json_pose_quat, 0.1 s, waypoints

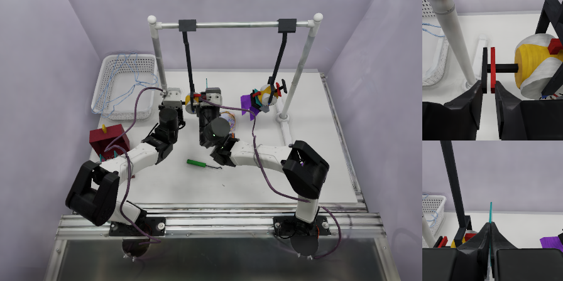R 378 45 314, 97 3 22, 3 -100 1, 2. L 407 168 192, 98 -1 -19, -1 -100 -1, 17. Camera -177 35 956, 50 0 -87, 0 -100 0
{"right": {"position": [0.378, 0.045, 0.314], "rotation": [0.009, -0.623, -0.014, -0.782], "gripper": 0.002}, "left": {"position": [0.407, 0.168, 0.192], "rotation": [0.002, 0.772, -0.006, 0.635], "gripper": 0.017}}

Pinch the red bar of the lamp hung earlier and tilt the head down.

{"right": {"position": [0.382, 0.047, 0.309], "rotation": [-0.004, -0.622, 0.001, -0.783], "gripper": 0.000}, "left": {"position": [0.392, 0.170, 0.197], "rotation": [-0.003, 0.782, 0.006, 0.623], "gripper": 0.000}}
